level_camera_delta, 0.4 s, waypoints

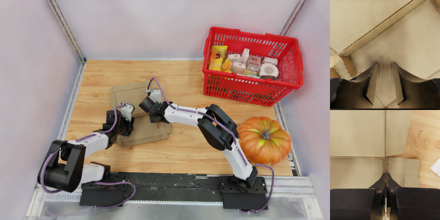R -60 921 492, -13 79 60, 98 1 20, 1. L -198 931 440, 30 69 66, 92 -2 -40, 31. Camera 952, -1 87 50, 100 2 0

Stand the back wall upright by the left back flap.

R499501496522502503499 L492511492494495504499
